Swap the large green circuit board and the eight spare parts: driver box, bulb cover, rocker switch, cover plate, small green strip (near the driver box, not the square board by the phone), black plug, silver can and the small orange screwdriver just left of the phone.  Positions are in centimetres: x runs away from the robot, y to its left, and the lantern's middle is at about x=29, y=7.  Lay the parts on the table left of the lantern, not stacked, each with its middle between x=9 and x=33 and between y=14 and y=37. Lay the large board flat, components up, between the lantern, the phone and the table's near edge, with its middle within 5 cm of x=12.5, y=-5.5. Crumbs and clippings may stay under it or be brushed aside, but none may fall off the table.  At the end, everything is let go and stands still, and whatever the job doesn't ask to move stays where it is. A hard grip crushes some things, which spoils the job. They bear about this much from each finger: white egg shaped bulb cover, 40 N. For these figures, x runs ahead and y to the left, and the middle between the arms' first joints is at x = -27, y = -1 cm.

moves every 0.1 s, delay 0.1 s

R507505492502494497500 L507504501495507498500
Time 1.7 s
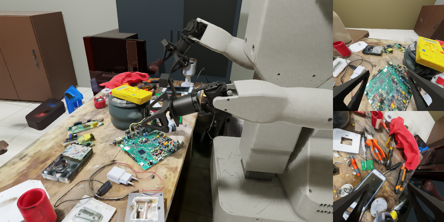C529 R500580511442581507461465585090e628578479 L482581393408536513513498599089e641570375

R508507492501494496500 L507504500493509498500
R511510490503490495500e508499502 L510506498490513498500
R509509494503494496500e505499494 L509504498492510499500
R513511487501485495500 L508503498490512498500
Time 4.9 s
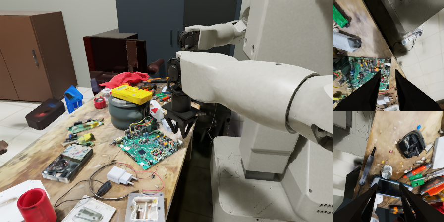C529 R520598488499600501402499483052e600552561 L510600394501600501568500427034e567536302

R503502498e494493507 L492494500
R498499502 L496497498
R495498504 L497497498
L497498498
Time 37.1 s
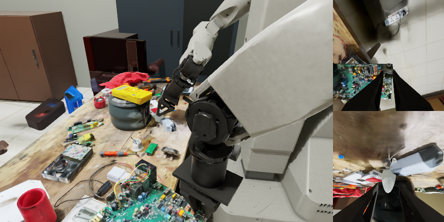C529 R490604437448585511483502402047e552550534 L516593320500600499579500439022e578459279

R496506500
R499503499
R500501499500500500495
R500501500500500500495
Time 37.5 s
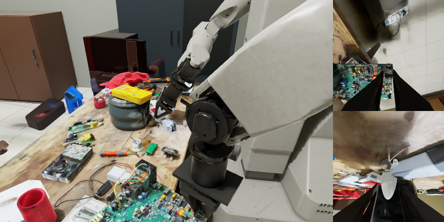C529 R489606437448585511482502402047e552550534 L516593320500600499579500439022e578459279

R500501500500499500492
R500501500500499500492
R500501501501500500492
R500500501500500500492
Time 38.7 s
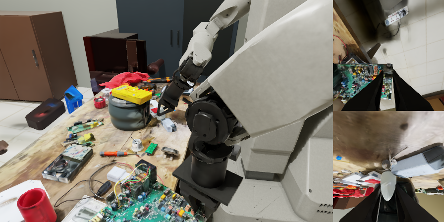C529 R492603437448585512483503402030e552550532 L516593320500600499579500439022e578459279

R505474454499501501500
R499478435498502501500
R491485423498504500500e475506426
R486489419498505500500e476503418
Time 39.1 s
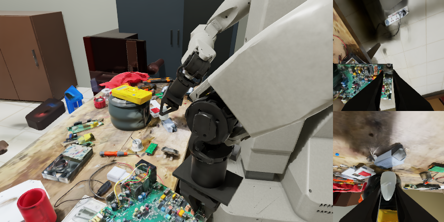C529 R494596422448585513481503402030e547552520 L516593320500600499579500439022e578459279

R477493416499506500500e477498411
R472495411499507501500e480494404
R468501410499506501500e483490401
R465507408499506500500e488486398
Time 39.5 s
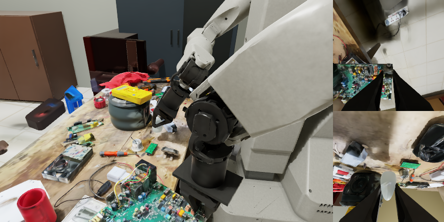C529 R488596402449585515475503403030e542553499 L516593320500600499579500439022e578459279

R467517419499504500500e493486408
R470525430500503500500e499488418
R479527449e502491438
R487525466e504494457
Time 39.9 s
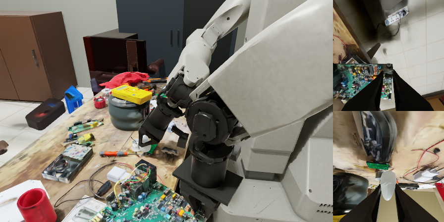C529 R478601383449585517472502404030e539550478 L516593320500600499579500439022e578459279

R496515484
R500504497
R499502504500501500516
R499502503500501500516
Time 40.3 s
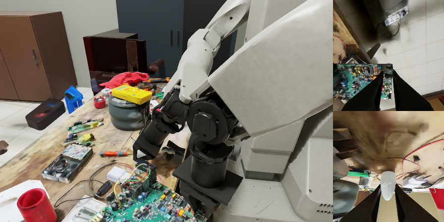C529 R476605375449584517472502404032e540549468 L516593320500600499579500439022e578459279

R499501502500501500511
hold
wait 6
R507489498
R513477496
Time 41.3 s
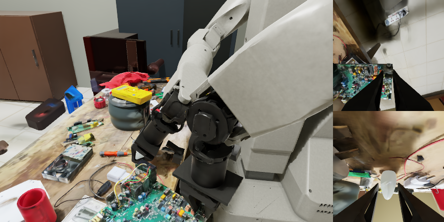C529 R476606376449584518471503404045e540549469 L516593320500600499579500439022e578459279

R520471504496504497500
R523473515493510494500
R522483530488518488500
R521497543486524484500e507513541
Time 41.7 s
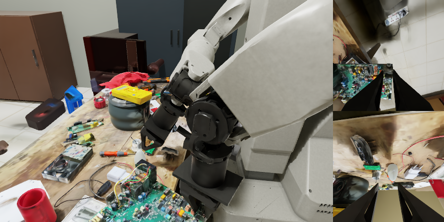C529 R485594378457589516461498408045e540550474 L516593320500600499579500439022e578459279

R522506551486527483507e511515549
R520506554487527484507
R519504557487528486504
R525507561488528487500e524514562
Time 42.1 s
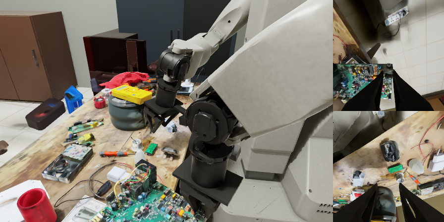C529 R493593397483598507428493431051e545556491 L516593320500600499579500439022e578459279

R525512560492522490500e520507564
R519511561496517493500e519502562
R510512547498510497500e514499547
R504515532500504500500e509498532
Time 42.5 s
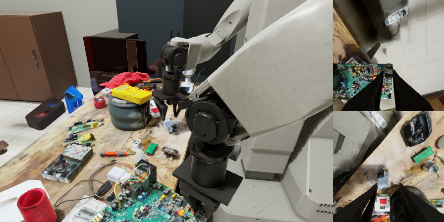C529 R501597417497600500412497453051e553560510 L516593320500600499579500439022e578459279

R502510514
R503502500
R501498496
R500498498
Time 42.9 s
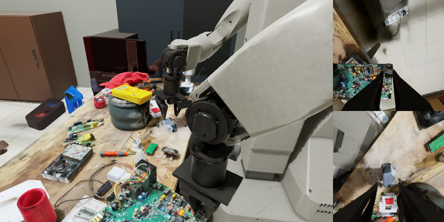C529 R502601423497600501411498455051e555559517 L516593320500600499579500439022e578459279

R500498499
R499498499
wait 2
R501507499498498499500
R501515498497496497500
R503521499498497497500
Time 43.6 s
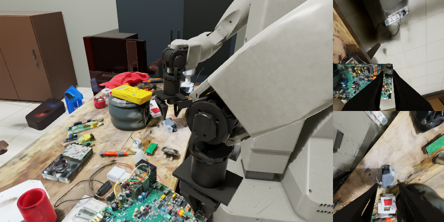C529 R502601422497600498412496453051e555559517 L516593320500600499579500439022e578459279

R502524500e498497504
R502519500e493494506
R498512503
R492504504501501501494
